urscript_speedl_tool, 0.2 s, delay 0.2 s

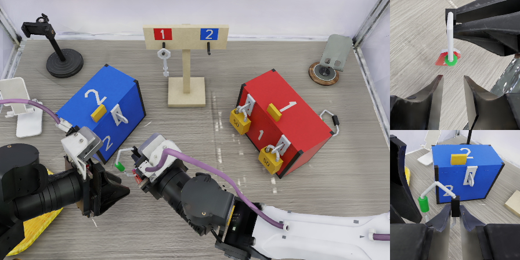R -97 518 227, -72 5 70, 69 -11 72, 10. L -140 558 183, 73 46 50, 66 -30 -69, 28. Camera 720, 2 88 48, 100 -2 0

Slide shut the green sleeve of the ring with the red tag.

speedl(in_tool([0.000, 0.000, 0.000, 0.00, 0.00, 0.00]), a=5) # right
rq_move(255) # right
speedl(in_tool([0.071, 0.002, -0.009, 0.00, 0.00, 0.00]), a=5) # left
rq_move(173) # left
